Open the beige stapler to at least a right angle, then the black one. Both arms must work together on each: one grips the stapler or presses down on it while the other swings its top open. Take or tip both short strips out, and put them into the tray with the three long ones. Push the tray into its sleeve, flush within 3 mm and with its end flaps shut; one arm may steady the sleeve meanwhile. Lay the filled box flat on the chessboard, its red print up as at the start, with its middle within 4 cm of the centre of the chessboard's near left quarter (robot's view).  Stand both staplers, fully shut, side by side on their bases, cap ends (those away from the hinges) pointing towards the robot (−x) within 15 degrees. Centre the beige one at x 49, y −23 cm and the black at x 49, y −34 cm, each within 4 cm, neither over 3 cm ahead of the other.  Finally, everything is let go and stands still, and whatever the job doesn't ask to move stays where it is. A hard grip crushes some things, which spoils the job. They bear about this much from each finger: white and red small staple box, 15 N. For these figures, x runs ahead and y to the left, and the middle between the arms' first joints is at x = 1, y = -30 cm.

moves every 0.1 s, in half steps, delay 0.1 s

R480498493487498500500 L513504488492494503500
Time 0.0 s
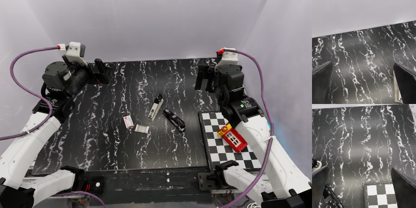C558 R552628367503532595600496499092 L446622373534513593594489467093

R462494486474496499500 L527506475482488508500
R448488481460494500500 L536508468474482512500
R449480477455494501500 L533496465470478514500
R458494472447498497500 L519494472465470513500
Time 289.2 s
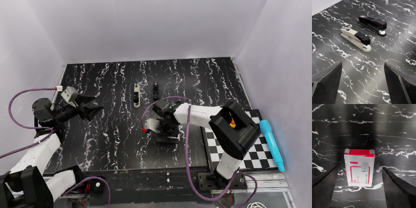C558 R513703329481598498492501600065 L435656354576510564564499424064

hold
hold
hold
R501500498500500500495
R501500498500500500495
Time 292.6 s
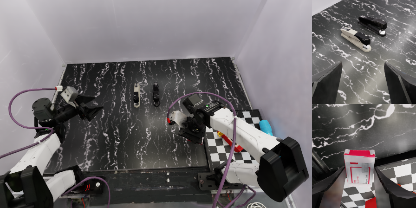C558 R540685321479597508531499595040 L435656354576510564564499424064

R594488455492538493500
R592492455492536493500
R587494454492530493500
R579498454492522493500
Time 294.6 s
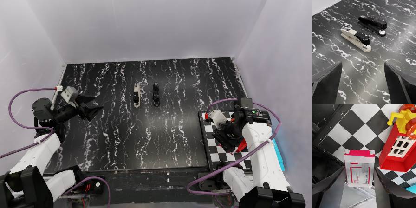C558 R569680312485598513563499577040 L435656354576510564564499424064

R498512490
R498508493
R498502499
R500500500
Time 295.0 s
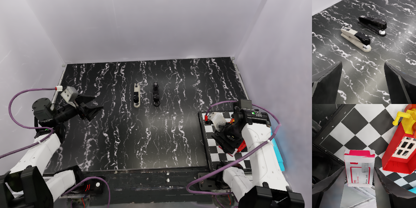C558 R569681311485598511563501578040 L435656354576510564564499424064

hold
hold
R502524501500512500500
R504546501500524500500
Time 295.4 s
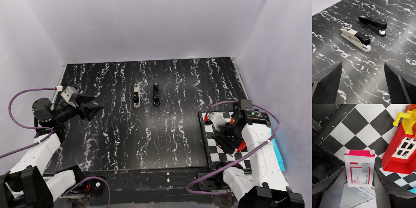C558 R569682311484598511562501578040 L435656354576510564564499424064

R505544504500524500500
R508544512504530498500
R510536522508530497500
R510540519508532497500
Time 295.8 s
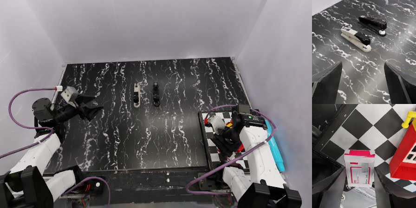C558 R568689310484598510570504572040 L435656354576510564564499424064

R510530516507526495500
R510524519507522495500
R513520519507518495500
R513522516505518494500
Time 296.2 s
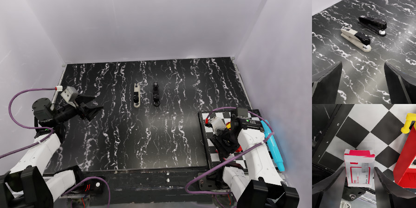C558 R568694311485598513576503565040 L435656354576510564564499424064

R512520513505516494500
R510514513505514494500
R511514512505510494500
R511516512504508493500
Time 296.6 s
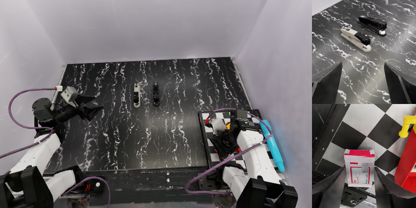C558 R569696311485598514578503562040 L435656354576510564564499424064

R512516510502508494500
R512510510502506494500
R511504512502506494500
R509502511502506494500
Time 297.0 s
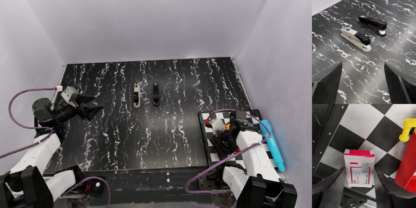C558 R569698312485598515579503561040 L435656354576510564564499424064

R511502509502506494500
R509502508502506494500
R508502507502504494500
R505500504
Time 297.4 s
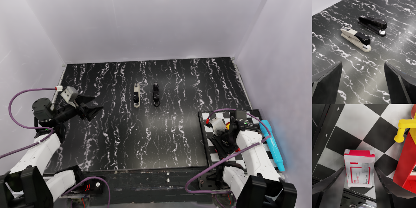C558 R570698313487598516580501560040 L435656354576510564564499424064

R503500503
hold
hold
hold
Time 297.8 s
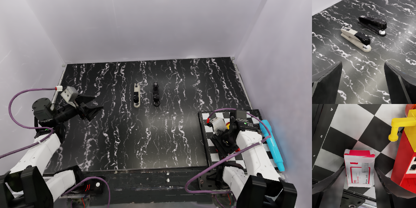C558 R570698313489598516581499559040 L435656354576510564564499424064

hold
R498500499499498502514
R498500499499498502513
R498500499499498502511
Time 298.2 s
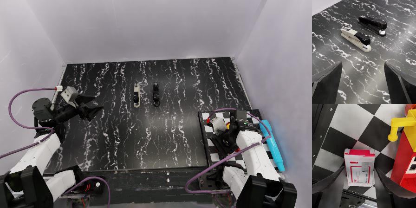C558 R570698313489598516581499559052 L435656354576510564564499424064

hold
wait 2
R500470500
R500442500
R497414503
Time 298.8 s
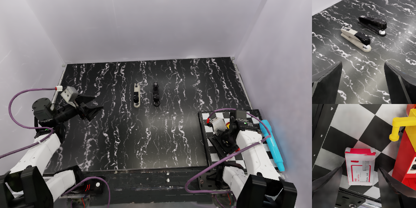C558 R570697312489598514581501559052 L435656354576510564564499424064

R496400507
R491394508
R484392510
R473382525
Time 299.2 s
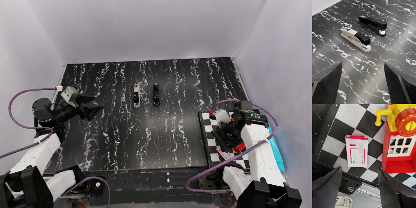C558 R570681317489598519580497560052 L435656354576510564564499424064

R467378538493504502500
R473416525493506502500
R488454505494510500500
R499488483493510499500
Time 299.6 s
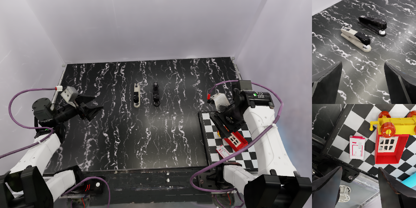C558 R566667324487598517578500562052 L435656354576510564564499424064

R502492483496508499500
R503492490498506499500
R504492495500506497500
R503492497
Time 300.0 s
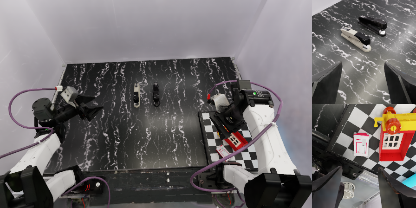C558 R566667322487598514580502560052 L435656354576510564564499424064

R503492500
R503492503
R502494504
R500498503
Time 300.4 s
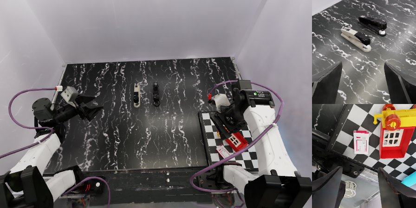C558 R566666321489598515581501559052 L435656354576510564564499424064

hold
hold
hold
hold
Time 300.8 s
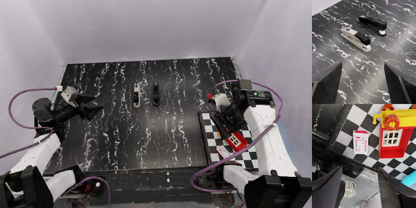C558 R566666321489598515581500559052 L435656354576510564564499424064

hold
hold
hold
hold
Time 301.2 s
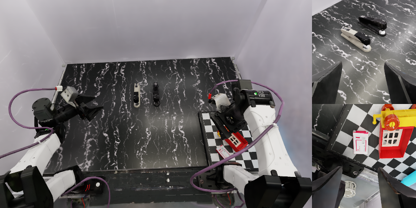C558 R566666321489598515581500559052 L435656354576510564564499424064

hold
hold
hold
hold
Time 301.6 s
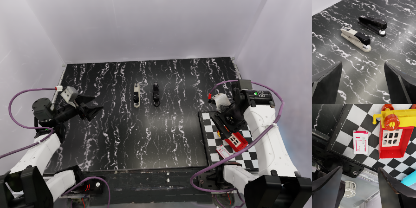C558 R566666321489598515581500559052 L435656354576510564564499424064

done
